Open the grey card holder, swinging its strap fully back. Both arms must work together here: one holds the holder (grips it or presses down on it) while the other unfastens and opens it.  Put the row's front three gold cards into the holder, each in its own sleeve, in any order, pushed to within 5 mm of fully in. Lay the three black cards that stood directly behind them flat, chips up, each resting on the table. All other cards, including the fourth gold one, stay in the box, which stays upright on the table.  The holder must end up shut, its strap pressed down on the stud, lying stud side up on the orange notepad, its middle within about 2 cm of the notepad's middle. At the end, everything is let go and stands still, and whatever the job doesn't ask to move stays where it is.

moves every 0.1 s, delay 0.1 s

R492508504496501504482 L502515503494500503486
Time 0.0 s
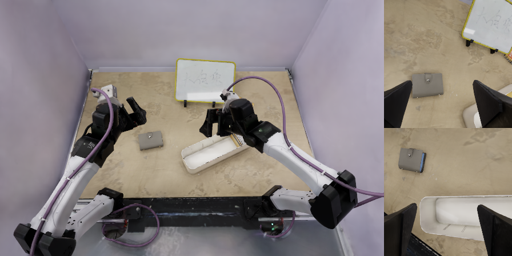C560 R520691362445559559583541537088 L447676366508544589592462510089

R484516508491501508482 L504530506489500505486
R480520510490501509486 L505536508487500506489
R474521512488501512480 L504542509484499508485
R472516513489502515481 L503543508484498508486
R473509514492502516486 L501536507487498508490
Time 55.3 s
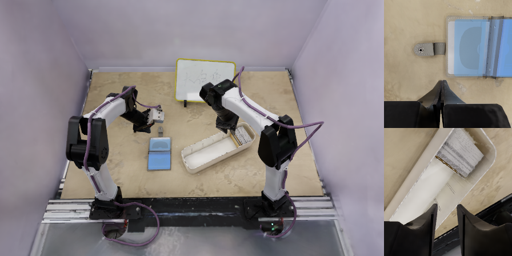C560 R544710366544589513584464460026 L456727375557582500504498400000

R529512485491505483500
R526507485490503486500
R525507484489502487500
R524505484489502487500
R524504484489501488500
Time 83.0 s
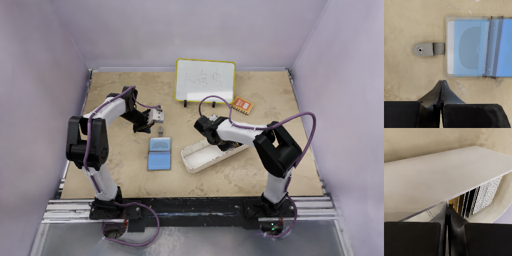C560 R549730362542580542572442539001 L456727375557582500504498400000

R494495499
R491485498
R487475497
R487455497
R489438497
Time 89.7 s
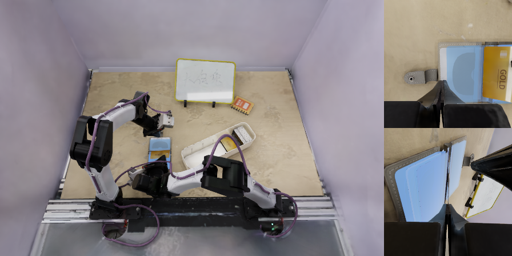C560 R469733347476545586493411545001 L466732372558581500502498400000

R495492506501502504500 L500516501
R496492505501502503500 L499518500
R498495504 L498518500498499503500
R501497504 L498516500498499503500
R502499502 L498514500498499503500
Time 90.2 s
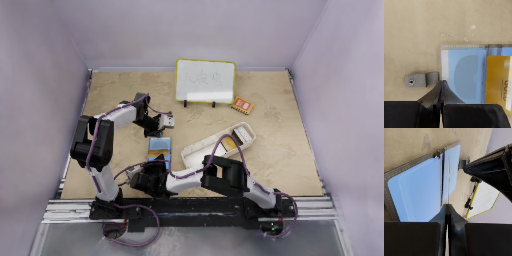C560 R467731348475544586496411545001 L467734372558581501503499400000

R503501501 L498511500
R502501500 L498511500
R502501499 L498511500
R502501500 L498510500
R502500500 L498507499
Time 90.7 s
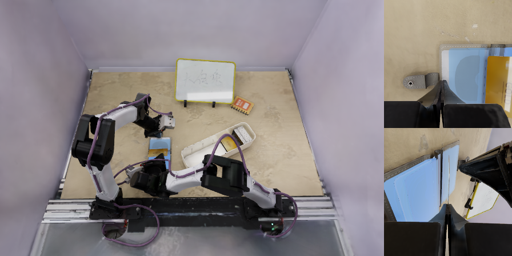C560 R467731348475544586496411545001 L467735373557582500503498400000

R502500500 L498503499
hold
hold
hold
hold
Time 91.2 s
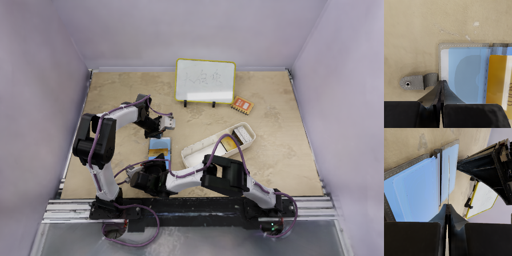C560 R467731348476544587496411545001 L466737373556583500504497400000

hold
R502501501
R503501502
R503503502
R503506501
R502508501
R502510501
R502512501
R502512501
R502509501
R502506501
R502505501
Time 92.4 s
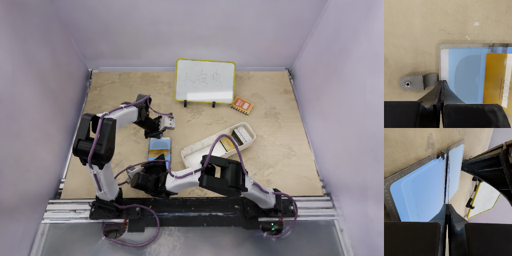C560 R468733349477544587496411545001 L466737373556583500504497400000

R502505501
R502505501
R502505501
R502505501
R502505501
R502504501
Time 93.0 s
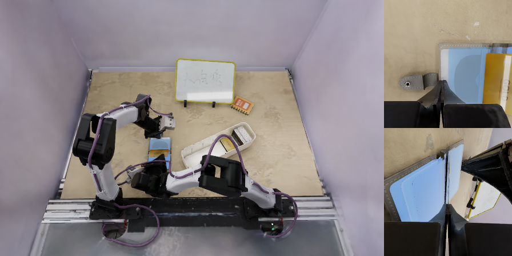C560 R468733349476543587498410544001 L466737373556583500504498400000

R502504500
R502504500
R502504500
R502504500
R502504500
R502504500
R502504500
R502504500
R502503500
R502503500
R502503500
R502503501
R503502503499501499500
R503502505
R503502507
R502502509
R502502510
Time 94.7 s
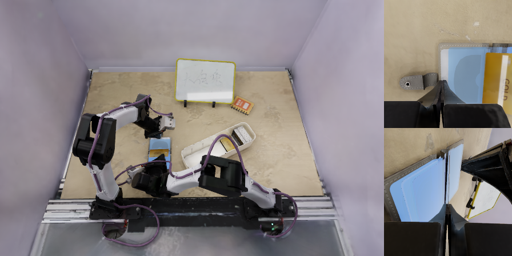C560 R468734349476543587497410543001 L466737373556583500504498400000

R502502511501501500500
R502502512502501500500
R501502510504500500500
R498503506505499500500
R498502506506500500500
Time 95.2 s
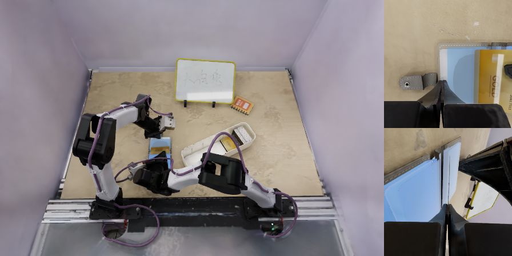C560 R469734353477541588497409542001 L466737372556583500504497400000

R498501507506500500500
R498500507505500501500
R498499507503500501500
R498498507
R498497507
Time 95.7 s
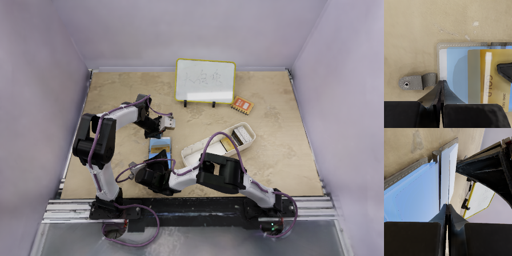C560 R469734355477537590496407538001 L466737372556583500504497400000

R498496507
R497496507
R497496505
R497496504
R497496502
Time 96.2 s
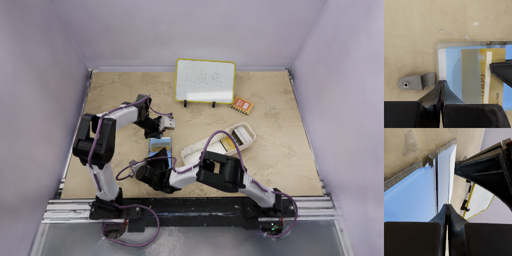C560 R469734357476538590496408538001 L466737372556583500504497400000

R497496502
R497496501
R497496501
R497496501
R497496501
R497496501
R497496500
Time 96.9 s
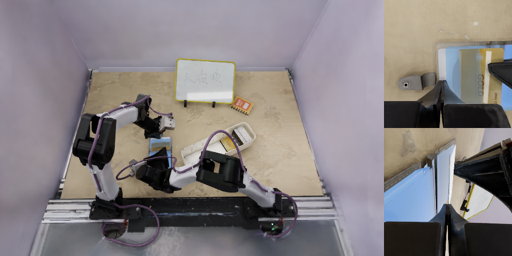C560 R469734357476537590496407538001 L466737372556583500504497400000

R497496500
R497496500
R497496500
R498496500
R498496499
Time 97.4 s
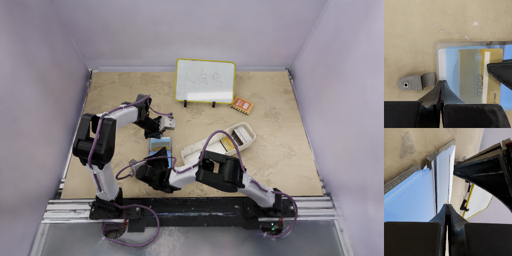C560 R469734357477537590496407537001 L466737372556583500504497400000

R498496499
R498496499
R498496499
R498496499
R498497499
R498497499
R498497499
R498497499
R498497500
R499497500
R499497500
R499497500
R499497500
R499498500 L498491502498499499500
R499498500 L494482504496498499500
R499498500 L487473496490498499500
R499498500 L481466490486498499500
R499498500 L477472474482499498500
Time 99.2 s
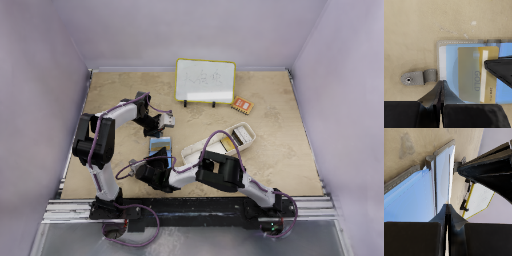C560 R469734357477537590496407537001 L465733373556583498505494400000

R499498500 L478480458480500497500
R500498501 L484487455481502496500
R499498500 L493490452486502496500
R500498500 L500493449489502496500
R499498500 L504497447491501496500
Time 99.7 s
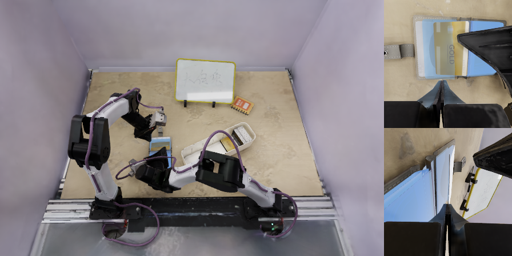C560 R469734357477537590496407537001 L457728362555582484507477403000

L508501463495501496500
L511508479497500495500
L514513492498500496500
L514517498498499496500
L512514502499499496500
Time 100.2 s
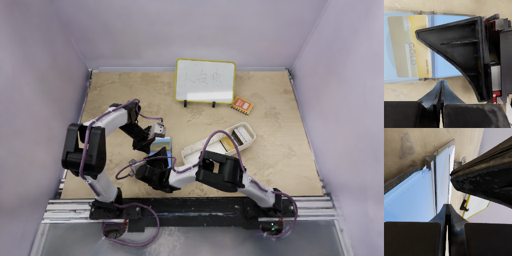C560 R469734357477537590496407537001 L457730350555581479506472404000

L509513502498499496500
L507510501497499496500
L506508501496499496500
R500500500500500500514 L506506500496499497500
R500502500500500499510 L506505499496499497500
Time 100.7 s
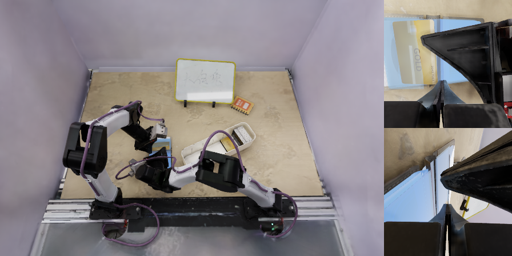C560 R469734358477537590496407537001 L459732351555581481506474404000

R500501498500500499508 L506504499496500497500
R500500495 L505504499496499497500
R501498490 L505503499496499497500
R502497487 L505503499496499497500
R503494480 L505502499497500497500
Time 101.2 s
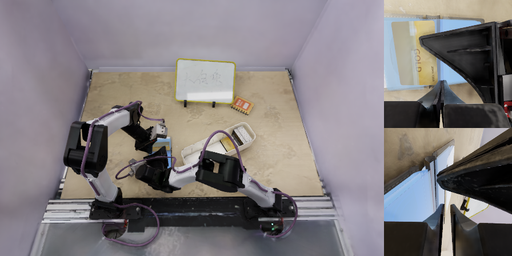C560 R469734357477537590498407537010 L459733351556580480506472404000

R503491474 L504500501498500497500
R512480472 L503492501
R523471474501502497500 L502486501
R525476482501503496500 L501487498
R535477485496508498500 L504483504507500501525
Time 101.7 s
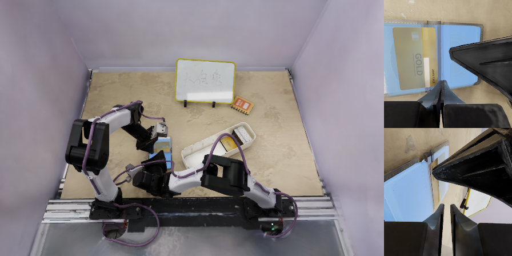C560 R468727349473537589500408538010 L460733352558578479505470405000

R539483485491512500500 L507479512514500501525
R538494486491511497500 L506479514515500501522
R540488486489512499500 L510484520518500502532
R540484486486513502500 L511493524518499503530
R535489488488511501500 L508498521515499504523
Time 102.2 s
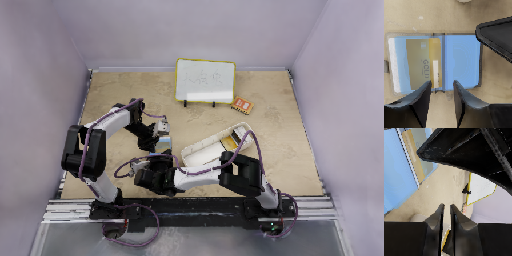C560 R478717346482544588513413547010 L465727356560579488504482402053

R539487490486512503500 L507500521515499504527
R544488493484513503500 L505502521514498505525
R540496494486511500500 L502502517512498505519
R544493497485512501500 L501502514509498504510
R546492499484513503500 L499504510507498504508
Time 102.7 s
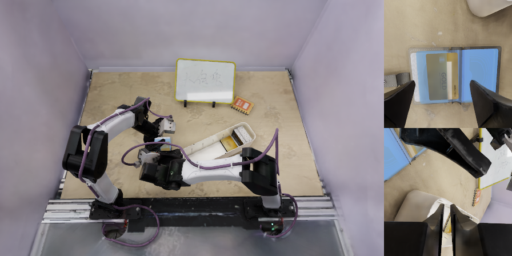C560 R487709344486555583528422556010 L469728361560580496504492400081

R540497498486510500500 L496504507505498504506
R545496500484512502500 L495504505504498505500
R548499500483512502500 L494504503503499505500
R541505499485510499500 L493505502503499505500
R546505501484511500500 L493504502503499504500
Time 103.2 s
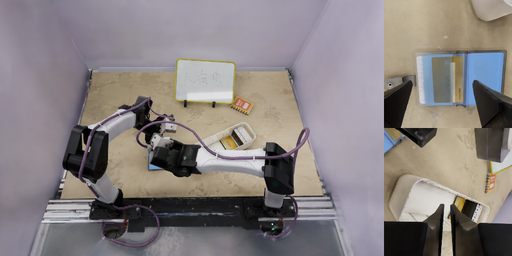C560 R498702346490566575546436562010 L470727363560580499505495400088

R549509500482511500500 L493504502503499504500
R543514498483508498500 L494504501502499504500
R548514500482509499500 L495502501502499503500
R549515500480510500500 L498499502
R541519497482507498500 L499498501
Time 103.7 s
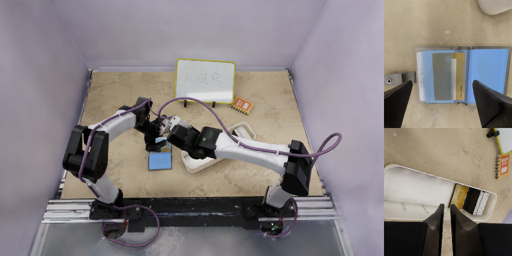C560 R512698351492576565562453563010 L468729363556583500506496400088

R544519499481509500495 L501497501
R544521500479509501495 L501497500
R537522496481507499500 L501497500
R540523500480508501496 L501497500
R540526498479507502500
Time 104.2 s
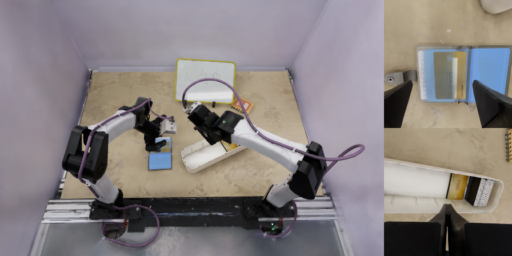C560 R525698358494584554576469557000 L468729363556583501506498400088

R533525495480505501500
R537529498479506502500
R534532498478505504500
R527531494480503503500
R526540494478505504500
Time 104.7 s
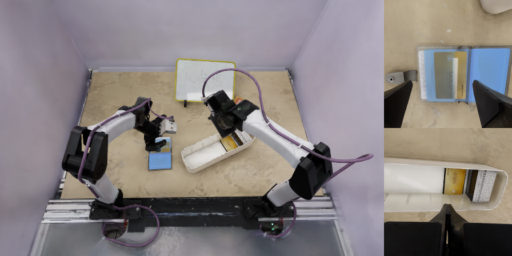C560 R538701364491591541587486548000 L468729363556583502506498400088

R518548492477505506500
R512547489479502504500
R508551490483501502500
R501547488488497500500
R497546488491496499500
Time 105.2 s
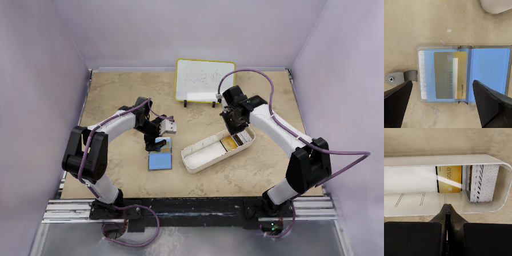C560 R543711365488595530591498541000 L468729363556583502506498400088

R498539490492496498500
R499536491493496498500
R499533490493496498500
R500534489492496498500
R501533488492496497500
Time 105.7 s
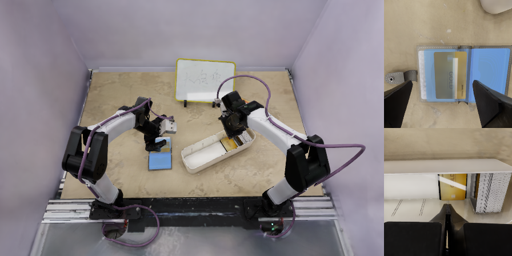C560 R543717365487594530591499542000 L468729363556583502506498400088

R502533488492496497500
R502532487492496497500
R503532486492496497500
R503530487491496497500
R503527486491497496500
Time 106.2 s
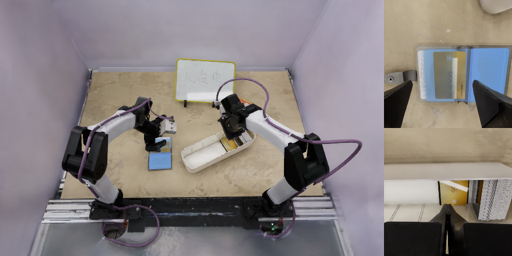C560 R542721365486594530591500542000 L468729363556583501506497400088

R503524486491497496500
R504522486492497496500
R504521486492497497500
R504521485492497496500
R504520486492497496500
